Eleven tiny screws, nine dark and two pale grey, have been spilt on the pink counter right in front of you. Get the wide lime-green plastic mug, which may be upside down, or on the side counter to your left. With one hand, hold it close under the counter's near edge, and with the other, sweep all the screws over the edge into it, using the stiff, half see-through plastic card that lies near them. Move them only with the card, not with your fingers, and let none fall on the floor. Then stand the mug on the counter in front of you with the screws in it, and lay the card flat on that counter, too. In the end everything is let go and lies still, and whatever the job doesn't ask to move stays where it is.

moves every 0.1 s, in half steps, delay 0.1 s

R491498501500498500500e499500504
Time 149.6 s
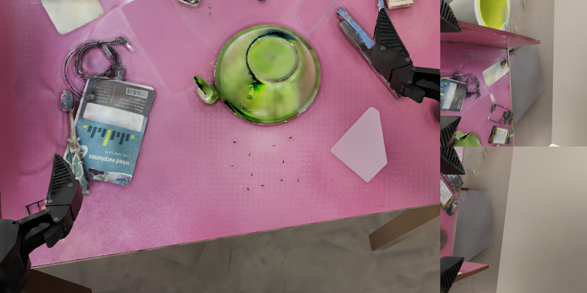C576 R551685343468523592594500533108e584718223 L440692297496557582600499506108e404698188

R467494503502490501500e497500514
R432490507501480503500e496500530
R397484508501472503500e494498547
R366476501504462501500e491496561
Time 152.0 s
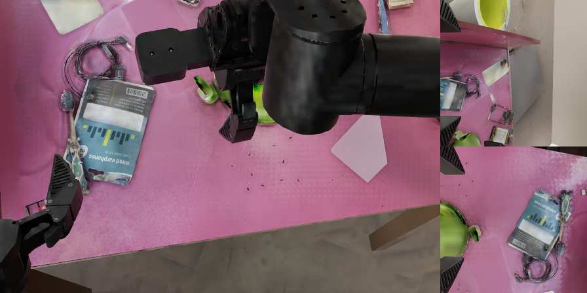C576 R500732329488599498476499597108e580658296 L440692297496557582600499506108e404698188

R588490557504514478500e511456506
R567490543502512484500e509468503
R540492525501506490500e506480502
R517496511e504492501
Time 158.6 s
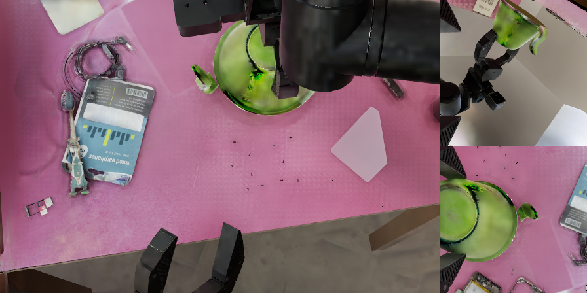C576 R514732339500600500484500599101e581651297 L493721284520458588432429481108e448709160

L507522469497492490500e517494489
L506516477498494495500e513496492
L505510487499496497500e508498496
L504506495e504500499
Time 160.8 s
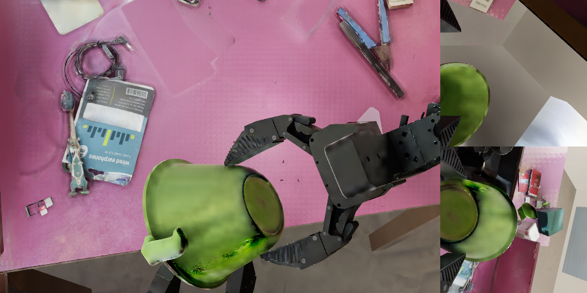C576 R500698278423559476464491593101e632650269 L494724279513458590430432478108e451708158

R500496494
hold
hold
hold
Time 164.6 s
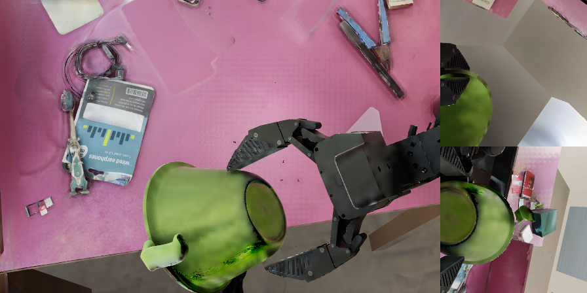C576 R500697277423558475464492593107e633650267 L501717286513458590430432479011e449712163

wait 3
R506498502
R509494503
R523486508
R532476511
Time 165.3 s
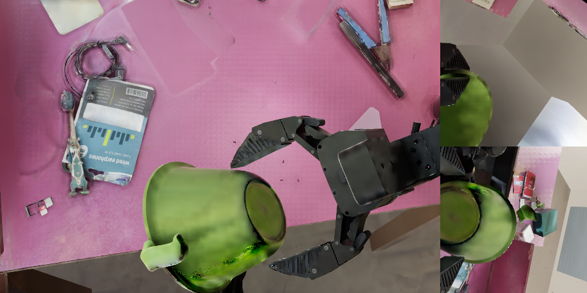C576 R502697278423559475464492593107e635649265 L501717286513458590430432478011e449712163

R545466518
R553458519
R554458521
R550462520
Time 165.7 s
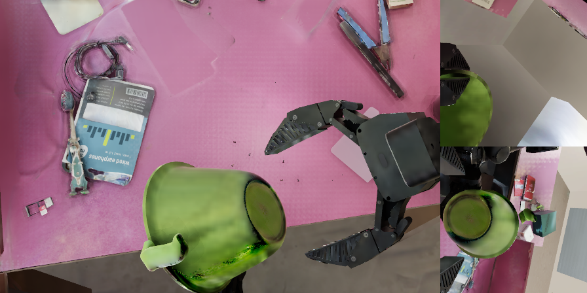C576 R512690281423559475464492593107e640646257 L501717286513458590430432478011e449712163

R533474516
R517484511
R506490502
R501494503
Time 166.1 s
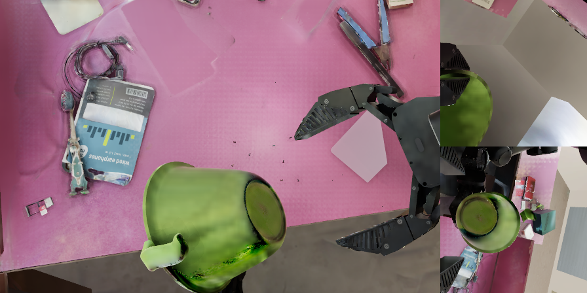C576 R517687283423559475464492593107e642645253 L501717286513458590430432478011e449712163

hold
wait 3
R496496501e501500498
R489490502498504506500e499500502
R476482506496508511500e499502504
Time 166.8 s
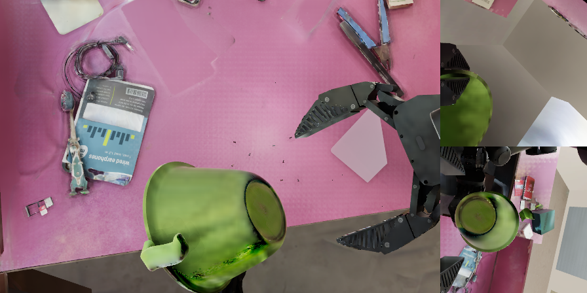C576 R516686283422558476465492593107e642645253 L501717286513458590430432478011e449712163

R466474511492510516500e497504509
R458466517489514519500e493504514
R452460527486520522500e492506516
R449454537482524526500e491506520
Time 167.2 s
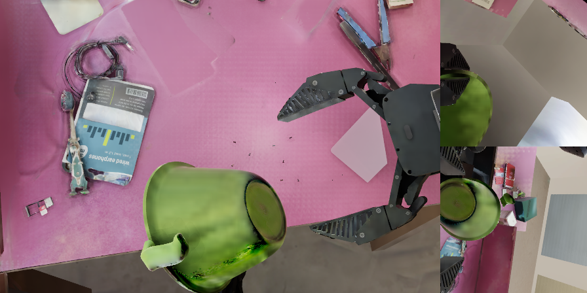C576 R509679287413546481475494597107e641645255 L501717286513458590430432478011e449712163

R449450548479528529500e488508521
R452452562475532529500e487508523
R460458577469538527500e484510526
R471468594466544524500e484510526
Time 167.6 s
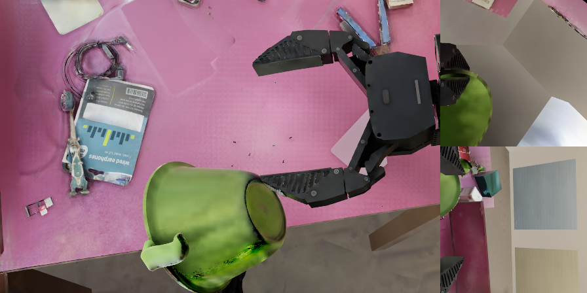C576 R497666301402521500502511599107e638647260 L501717286513458590430432478011e449712163

R481482606461546520500e482510526
R495506615456550516500e482512527
R509532622454554511500e480512527
R525562619449556507500e480512527
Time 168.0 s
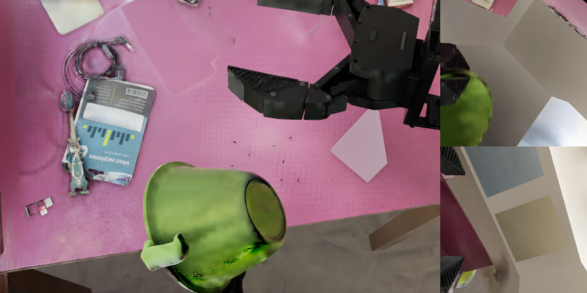C576 R496665326406513532535542584107e635649265 L501717286513458590430432478011e449712163

R539590612444556501500e478512526
R550616597441556494500e478512526
R562638575439556487500e475514527
R570656546438552482500e476514525
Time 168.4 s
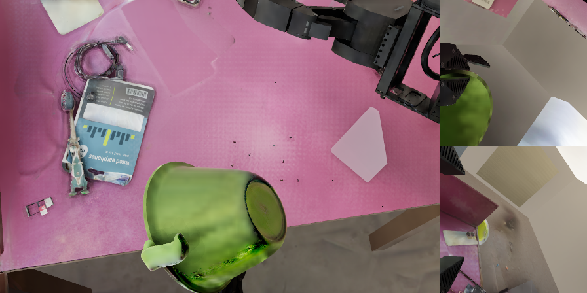C576 R508688348428537559565567536107e630651271 L501717286513458590430432478011e449712163

R577664517437548480500e477512524
R582664489436546477500e477512522
R584656462437542473500e477512522
R582644438438538471500e478512520
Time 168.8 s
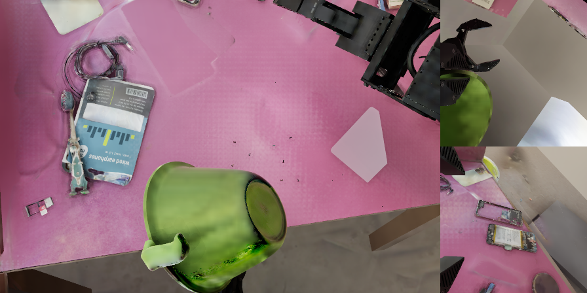C576 R526721347459574553579558480107e626654275 L501717286513458590430432478011e449712163

R579626422442534471500e479510518
R572606411446528472500e482510515
R565586407450524474500e483508513
R558564410456520476500e485508512
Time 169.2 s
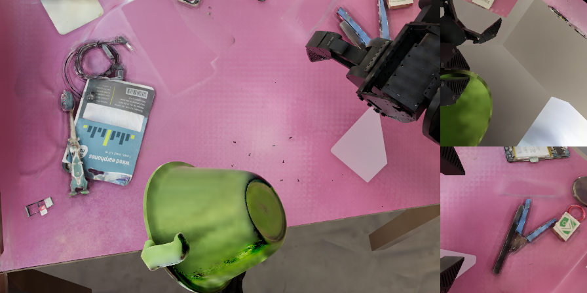C576 R542744330486596524578526444107e622656279 L501717286513458590430432478011e449712163

R548548419462516480500e488506509
R537534432469514485500e491506507
R529522449477510487500e492504506
R515512469487504493500e495502502
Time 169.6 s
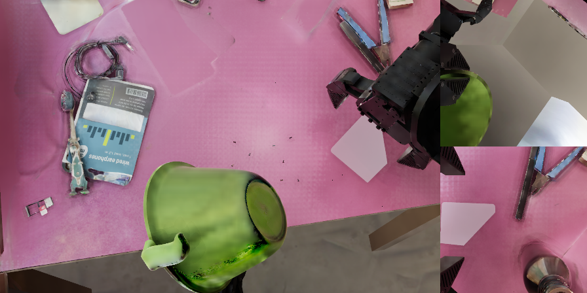C576 R550751316499600502574502433107e620657280 L501717286513458590430432478011e449712163

R507506487e497502501
R504502495
R501502496
R501502496
R501502496
R501502496
hold
R501504498498500499477
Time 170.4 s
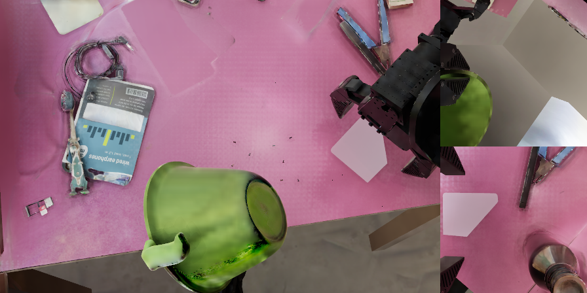C576 R550751314499600500573501432107e619657280 L501717286513458590430432478011e449712163

R500506500498500499477
R498510499500500500481
R496514499500500500492
R496512501e498524495
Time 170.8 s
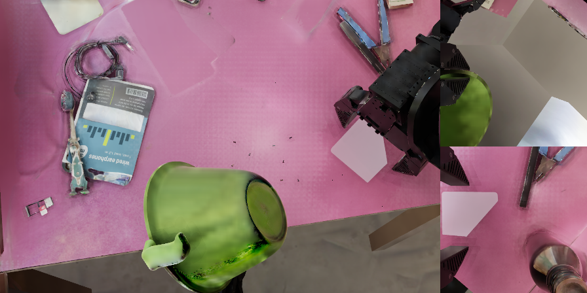C576 R550753314500600499573500432084e619658280 L501717286513458590430432478011e449712163

R497512503e498528493
R496514501
R497512501
R497510503
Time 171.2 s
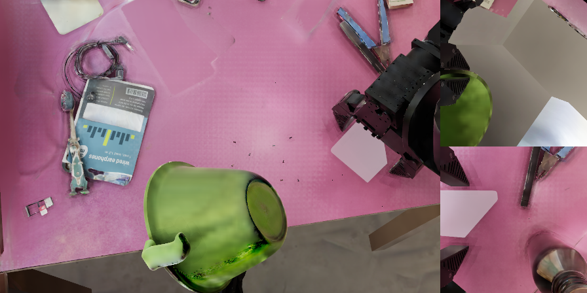C576 R550756314500600499573499432084e618661280 L501717286513458590430432478011e449712163

R497512503
R499508504
R499508502e499516496
R499510502e500518494
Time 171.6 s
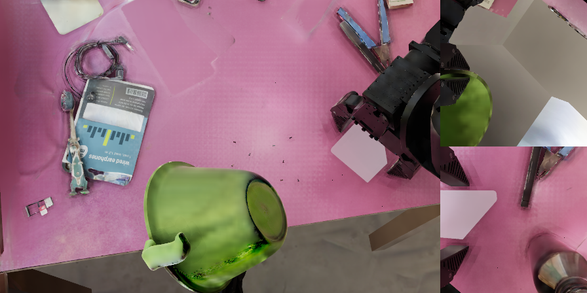C576 R550758314500600500573500432084e618663280 L501717286513458590430432478011e449712163

R498510499
R499504502
R497502503
R498502506
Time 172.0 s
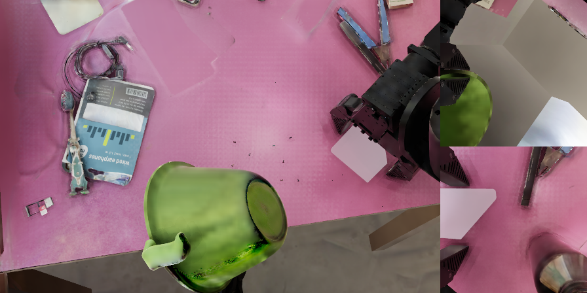C576 R550759314500600499573499432084e618664279 L501717286513458590430432478011e449712163

R498502506
R499502504
R497502503
R497502503
R500500500
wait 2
